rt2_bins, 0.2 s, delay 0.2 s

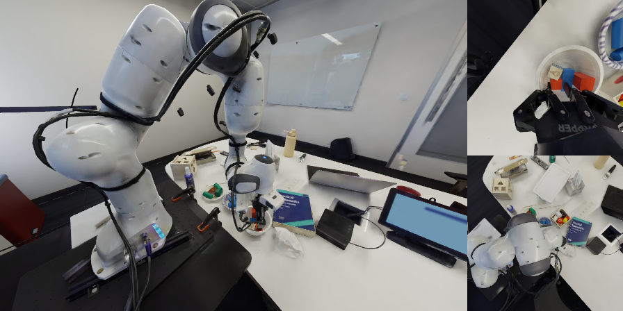R 360 -213 54, 0 1 -100, 75 66 0, 38. Camera -24 -436 631, 64 62 -45, 69 -73 -2

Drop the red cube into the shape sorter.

0 128 128 127 128 128 128 144
